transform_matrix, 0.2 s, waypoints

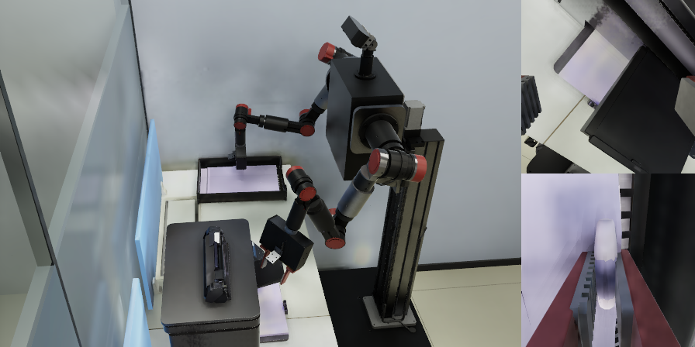R 373 -483 40, -1 -37 -93, -3 -93 37, 9. L 335 407 253, 29 1 -96, 65 -74 19, 70. Camera 491 1562 1398, -8 -82 -56, -99 10 0
right matrix: 0.999 -0.030 -0.014 0.373 -0.033 -0.930 -0.366 -0.483 -0.002 0.366 -0.931 0.040; gripper: 0.009
left matrix: 0.704 0.650 0.288 0.335 0.676 -0.737 0.012 0.407 0.220 0.186 -0.958 0.253; gripper: 0.070

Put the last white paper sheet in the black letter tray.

right matrix: 0.999 -0.031 -0.013 0.373 -0.033 -0.930 -0.366 -0.483 -0.001 0.366 -0.931 0.040; gripper: 0.028
left matrix: 0.703 0.650 0.287 0.335 0.676 -0.736 0.011 0.407 0.219 0.186 -0.958 0.253
